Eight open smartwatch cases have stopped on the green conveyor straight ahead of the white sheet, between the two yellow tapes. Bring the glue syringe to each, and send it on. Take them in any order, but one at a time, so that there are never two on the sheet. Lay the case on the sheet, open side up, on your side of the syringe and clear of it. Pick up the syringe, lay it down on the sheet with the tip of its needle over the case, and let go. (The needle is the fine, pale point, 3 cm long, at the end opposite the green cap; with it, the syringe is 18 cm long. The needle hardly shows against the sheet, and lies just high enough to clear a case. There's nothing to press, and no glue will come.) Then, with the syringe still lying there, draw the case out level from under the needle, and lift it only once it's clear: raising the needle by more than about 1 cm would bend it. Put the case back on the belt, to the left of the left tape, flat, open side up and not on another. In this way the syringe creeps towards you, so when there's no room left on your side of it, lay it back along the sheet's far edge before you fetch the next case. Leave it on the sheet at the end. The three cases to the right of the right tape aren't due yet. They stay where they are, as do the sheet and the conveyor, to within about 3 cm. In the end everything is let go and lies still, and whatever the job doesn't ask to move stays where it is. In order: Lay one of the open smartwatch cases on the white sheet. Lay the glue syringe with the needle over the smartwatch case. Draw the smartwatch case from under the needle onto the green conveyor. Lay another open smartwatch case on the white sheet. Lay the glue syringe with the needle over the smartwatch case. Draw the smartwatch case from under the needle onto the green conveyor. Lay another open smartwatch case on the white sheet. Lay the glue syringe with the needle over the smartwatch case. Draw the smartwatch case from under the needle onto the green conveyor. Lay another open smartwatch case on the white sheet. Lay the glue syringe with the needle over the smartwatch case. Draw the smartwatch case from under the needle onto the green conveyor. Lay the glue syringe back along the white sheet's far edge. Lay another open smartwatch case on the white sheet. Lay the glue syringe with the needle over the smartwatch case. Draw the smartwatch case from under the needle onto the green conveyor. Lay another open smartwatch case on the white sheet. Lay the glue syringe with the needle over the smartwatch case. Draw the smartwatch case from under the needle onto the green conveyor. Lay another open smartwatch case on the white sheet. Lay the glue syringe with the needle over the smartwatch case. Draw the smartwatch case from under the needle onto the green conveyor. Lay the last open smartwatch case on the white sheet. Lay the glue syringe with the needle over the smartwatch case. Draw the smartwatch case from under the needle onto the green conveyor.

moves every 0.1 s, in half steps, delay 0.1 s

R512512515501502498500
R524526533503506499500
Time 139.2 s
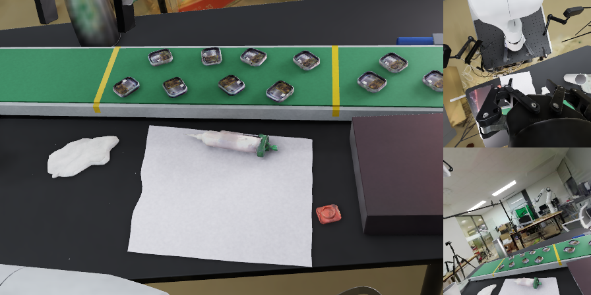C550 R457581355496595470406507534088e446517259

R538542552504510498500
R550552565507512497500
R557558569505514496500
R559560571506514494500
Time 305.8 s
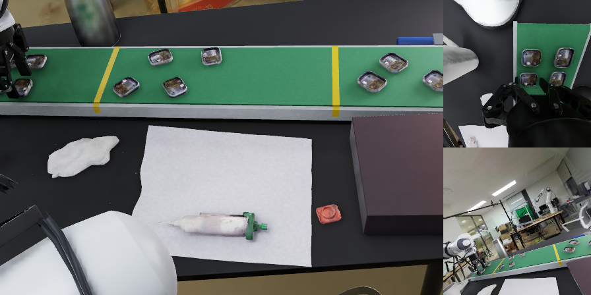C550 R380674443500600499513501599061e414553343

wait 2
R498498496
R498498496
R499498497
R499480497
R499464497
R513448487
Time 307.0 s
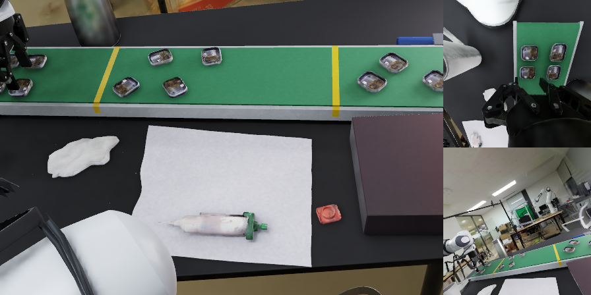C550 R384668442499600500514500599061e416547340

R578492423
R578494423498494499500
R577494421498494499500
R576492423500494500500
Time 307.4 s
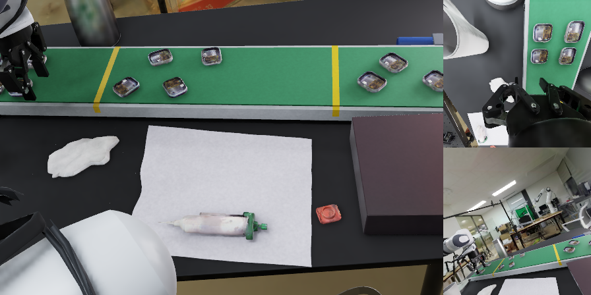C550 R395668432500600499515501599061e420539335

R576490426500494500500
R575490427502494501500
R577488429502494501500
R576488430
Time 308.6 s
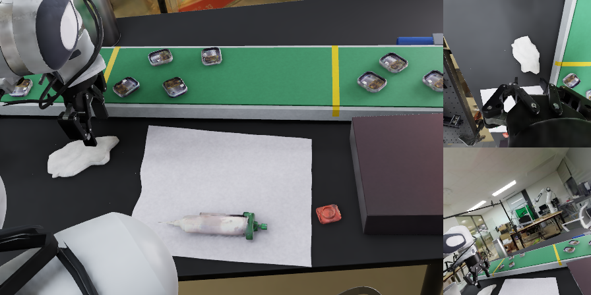C550 R429669402501600498514501599066e436523319

R575486442
R575486442
R577486443
R576486445
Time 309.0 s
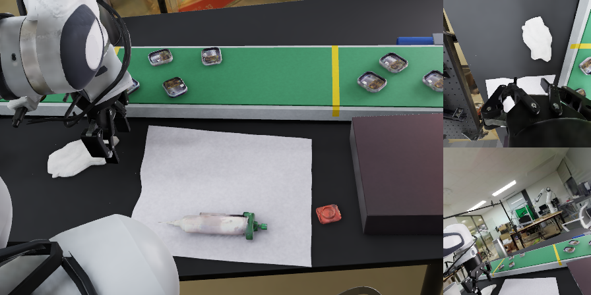C550 R439670394501600498514502599066e440520315

R576486445
R576486445
R574486446
R576484447
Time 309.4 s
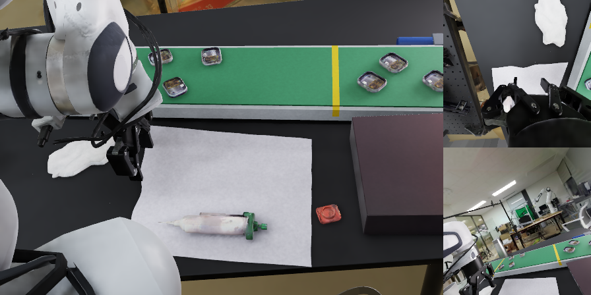C550 R450670384501600498514502599066e446517310

R576484447503496502500
R578484449503496502500
R578486449505496503500
R577488450505496503500
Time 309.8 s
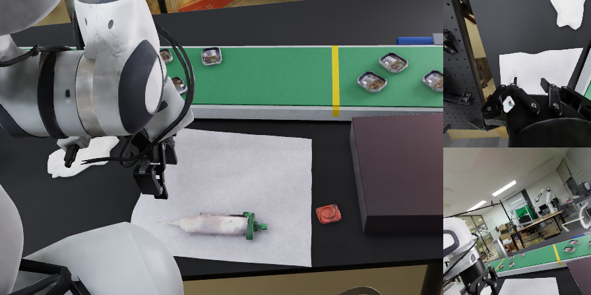C550 R462671374501600497514503599066e453515304

R577490450506496502500
R574502454504496501500
R572514457
R554512473
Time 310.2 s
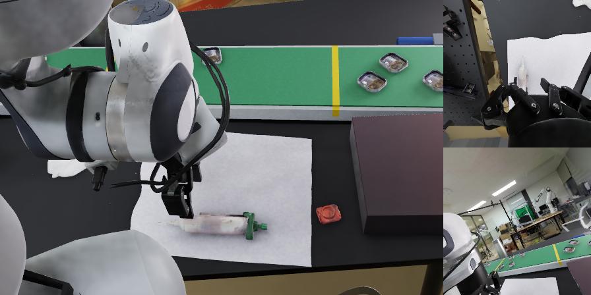C550 R470672366500600498514502599066e457515300

R543524486
R537534496
R536542500
R534542503
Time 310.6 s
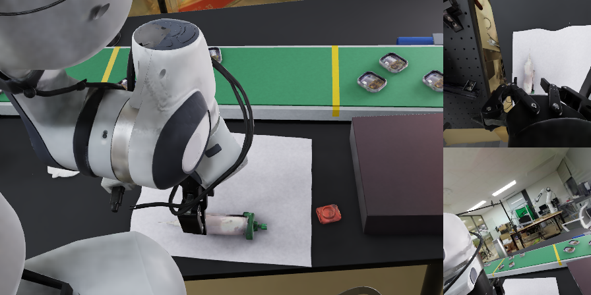C550 R474675361498600500514500599066e457515302

R527540511499496494500
R522534517499496494500
R522530522
R521526526
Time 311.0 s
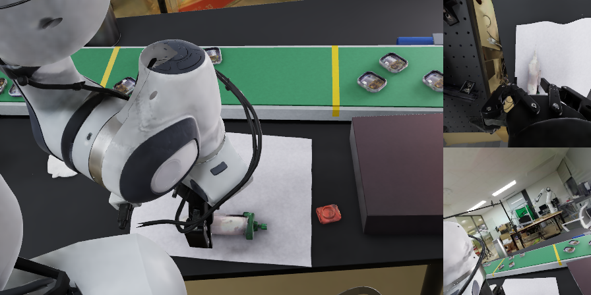C550 R476680358499600499514501599066e452517310

R519524525
R517524526
R514524526
R513518528
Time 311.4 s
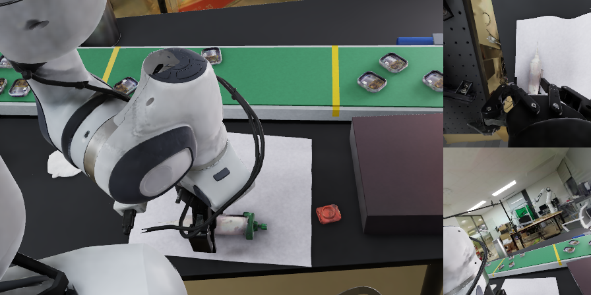C550 R477683358500600499514501599066e451519316

R511514527
R511508527
R508506527
R508504527
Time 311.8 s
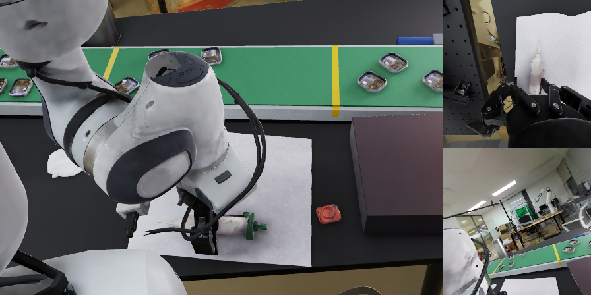C550 R477684358501600499513501599066e451520318

R508504527
R509504523
R506504513
R501504506
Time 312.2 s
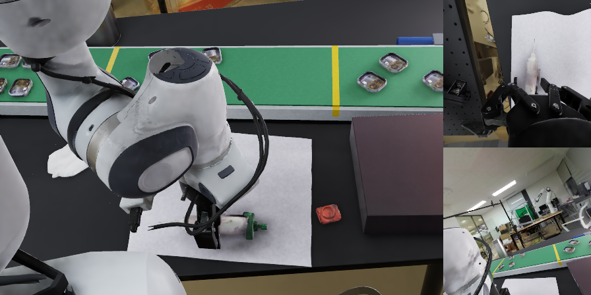C550 R478684361501600500513500599066e451521319

hold
R496500499
R497498498
R497498498
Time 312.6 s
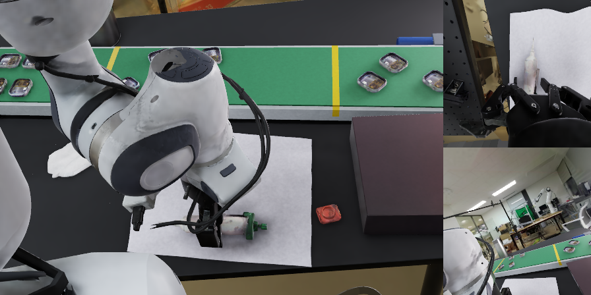C550 R478685362501600499513500599066e451522321

R497498498
R497498498
R497498498
R497498498
R497498498
R497498498
R497498498
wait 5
R498498499500500500460
R498498499500500500460
R498498499500500500460
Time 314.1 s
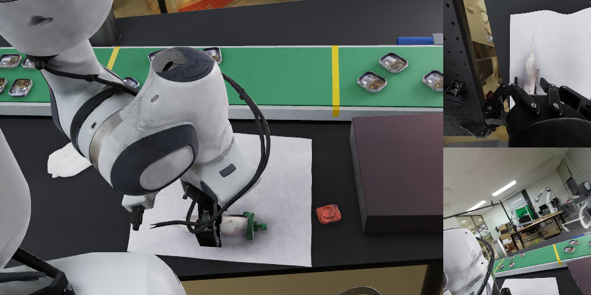C550 R478685362500600500513500599054e451521321

R501498498500500500460
R501500498500500500460
R501500498500500500464
R501500498500500500473
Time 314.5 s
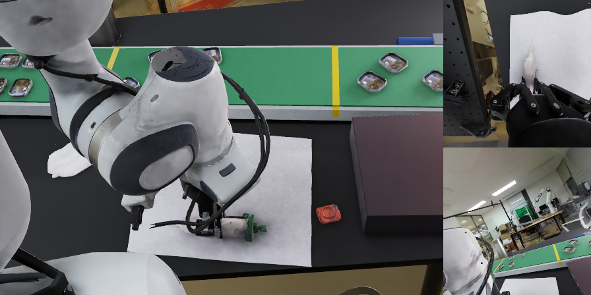C550 R478685362500600500513500599027e451521320

R501500498500500500474
R501500498500500500474
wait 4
R501480503
R501460506
R509450526
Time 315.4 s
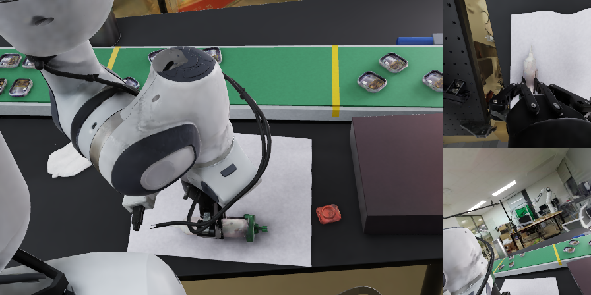C550 R479684361500600499512501599027e451521319

R510450546
R514464565
R524480579
R535492588
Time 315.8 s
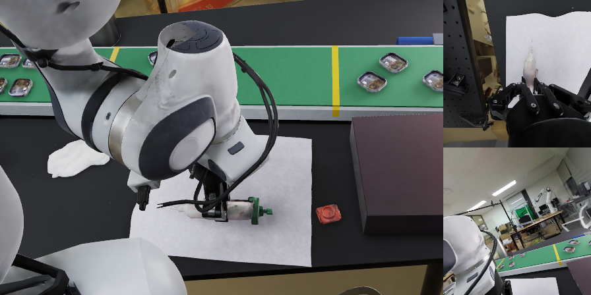C550 R481678366499600500511500599027e453518313

R541500593
R550508594496502495490
R553514593494502494490
R552518595493500496490
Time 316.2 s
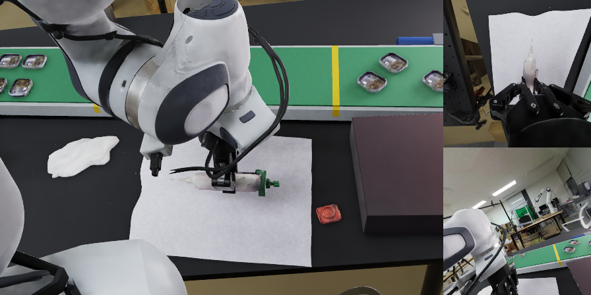C550 R485675378498600502512498599027e452519316

R548520597495500497490
R547520599
R545520595
R535520574
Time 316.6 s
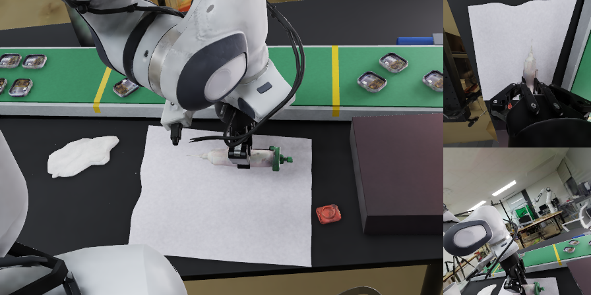C550 R491675389498600501513499599027e452523324

R528528567
R523534559
R520536557
R518534548
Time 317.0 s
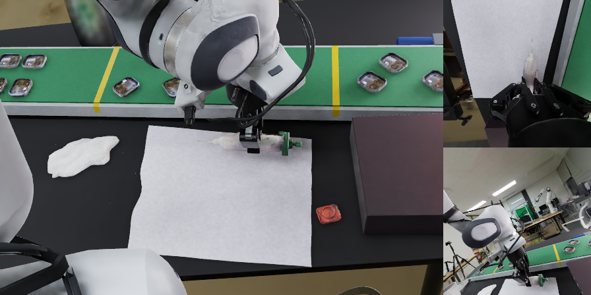C550 R495676397499600501513499599027e452527329

R513538538
R508538527
R504540522
R504540519
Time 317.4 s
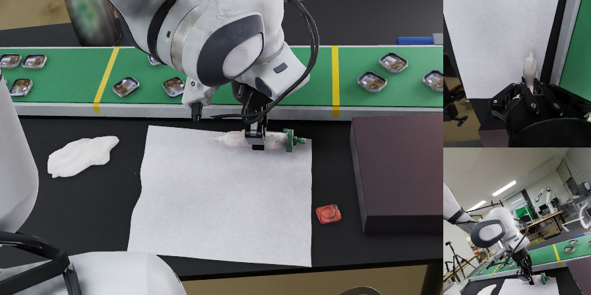C550 R497679400499600500513500599027e452530334

R504538519
R504538519
R506534521
R506528521
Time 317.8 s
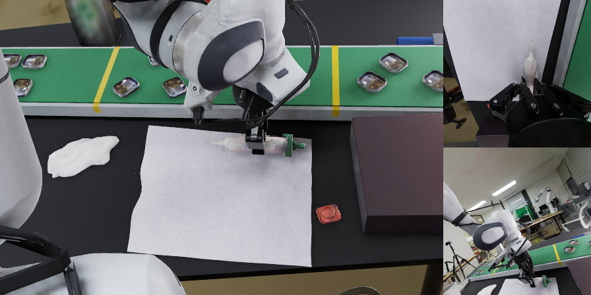C550 R497682400498600499513501599027e453531336

R506524521
R506520521
R504518519
R505518518
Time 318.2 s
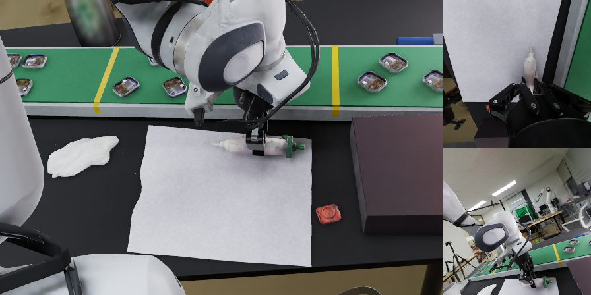C550 R497683401498600499513501599027e453533337

R507514512
R506510506
R503502502
hold
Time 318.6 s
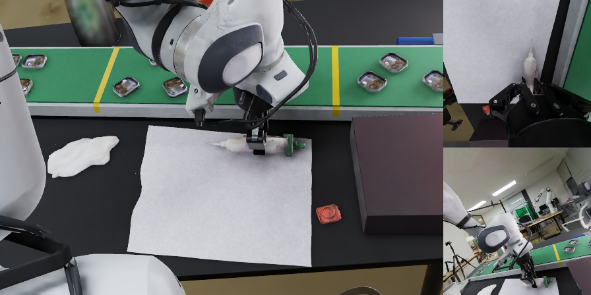C550 R497685403499600499512501599027e452534339

hold
hold
R501500498500500500515
R499500497500500500515
R499500497500500500515
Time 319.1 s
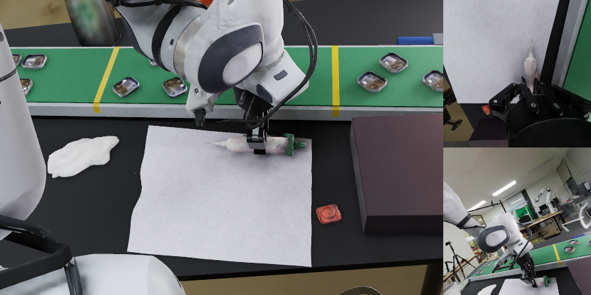C550 R497685403500600500512500599029e452534339

R499500497500500500509
hold
R496496499
R496496499
R496496499
R496496499
R498496499
R498496499
R498480499
R498464499
R498438499
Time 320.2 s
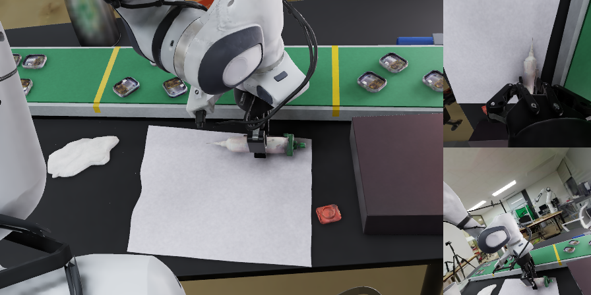C550 R497685403500600500512500599041e452534339

R497418493
R491406492
R484400492494502501500
R472420513493500503507
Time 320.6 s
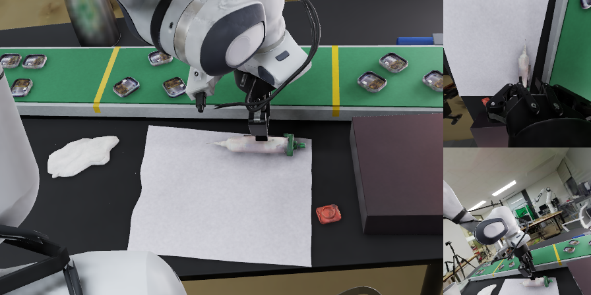C550 R498673407501600502511497599041e451530334

R464444532492496502507
R462470549493494500511
R467486564491492499505
R468498573491492496510
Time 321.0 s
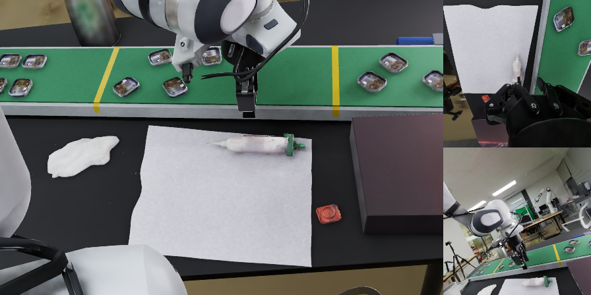C550 R493666412499600504508497600052e450527330

R471506579491492496506
R474510581489492495510
R475512584489494495506
R477512585489494495510
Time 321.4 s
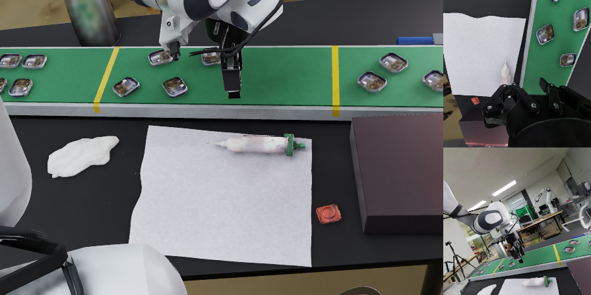C550 R487664424498600504502496600063e448530334

R477512585489494495506
R477512585489492495510
R475512587492492494506
R477514588492492494511
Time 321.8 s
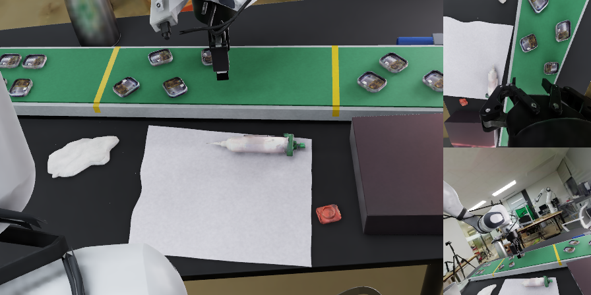C550 R482664436498600503496497600075e446536340

R478514584492492494507
R489514560489496495505
R495526550489498495504
R499534540489500495500
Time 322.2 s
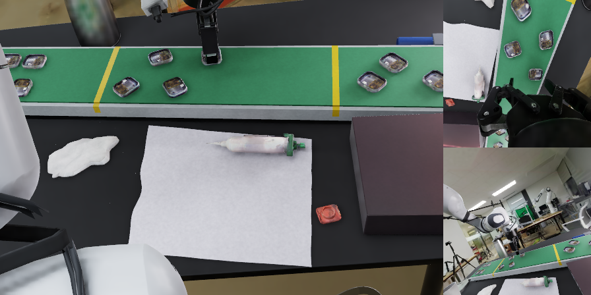C550 R476664448498600504491496600084e445542346

R499538538491500496500
R500536529491500496500
R501536520491502496500
R502534511491502496500
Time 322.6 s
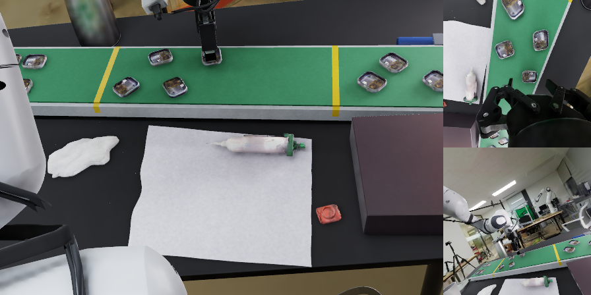C550 R475668453498600503489497599088e445547350

R504532505491504496500
R503530502492504497500
R503530502492504497500
R502530501492504497500
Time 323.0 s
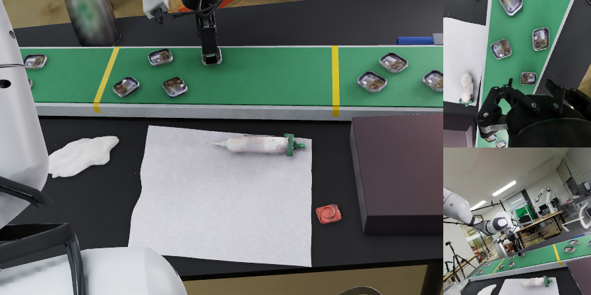C550 R475671455499600502488498599088e445550352

R503528502494504498500
R502522501495504497500
R503518502495504497500
R503512502495504497500
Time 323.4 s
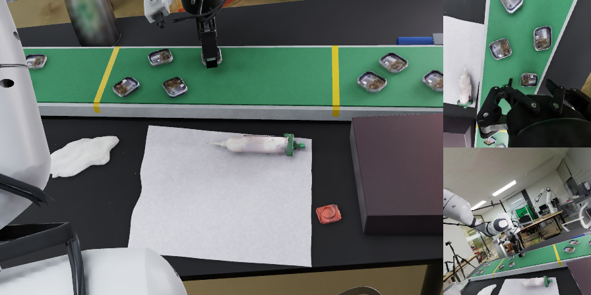C550 R475674454499600501488499599088e445551353

R503512502495504497500
R503512502495504497500
R504512501495504497500
R503510499495504497500
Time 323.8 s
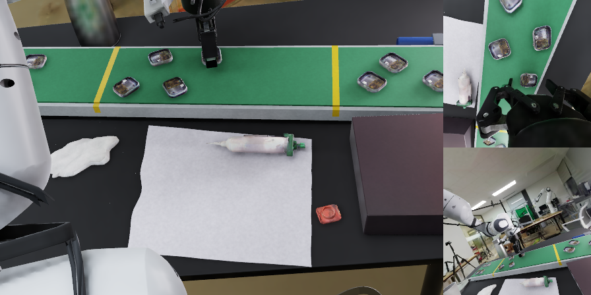C550 R475674455499600501489499599088e445552353

R504508498
R502502497
R502498497
R502496497
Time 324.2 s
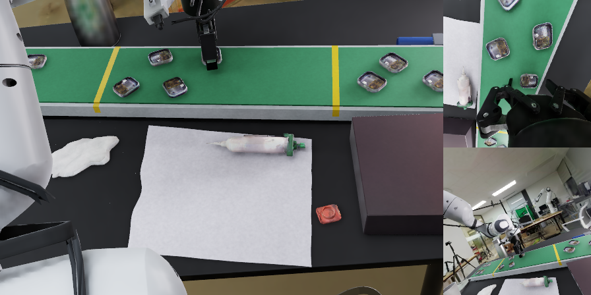C550 R475675455501600500490500600088e445553354

R501496498
hold
hold
R497498498
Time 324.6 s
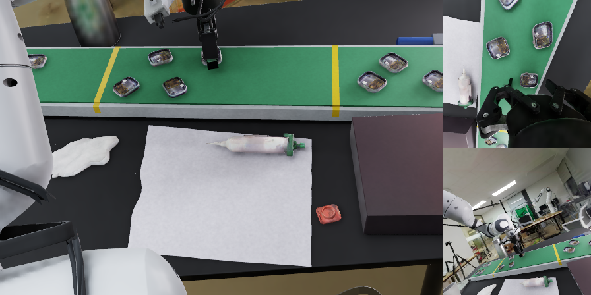C550 R476675455501600499490501600088e445553354

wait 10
R499498497500500500460
R499498497500500500460
R499500497500500500460
R501500496500500500460
